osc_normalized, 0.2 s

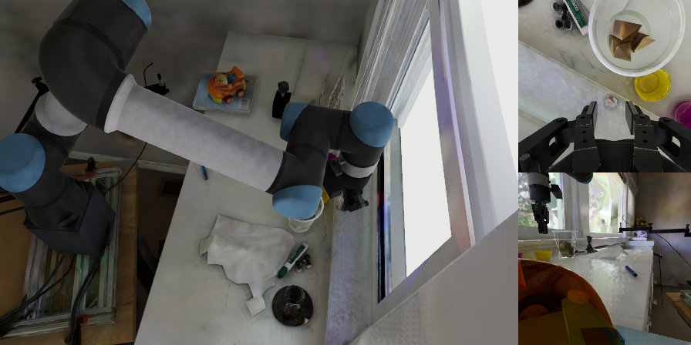R 729 18 120, 0 0 -100, -44 90 0, 33. Camera 567 -425 933, -4 52 -85, 100 8 0

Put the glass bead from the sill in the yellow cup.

[0.007, 0.006, -0.064, 0.000, 0.000, 0.000, 0.21]
